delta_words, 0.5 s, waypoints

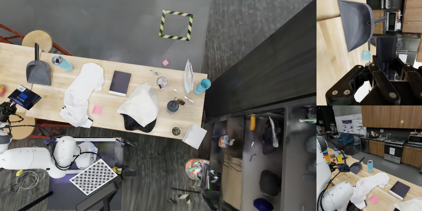R -1092 1196 197, 27 31 91, 12 -95 28, 38. Camera 1397, -1 99 13, 100 1 0

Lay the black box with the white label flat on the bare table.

R left 4 down 89 away 4 tipaway 1 ccw 1 tipleft 2 close 37
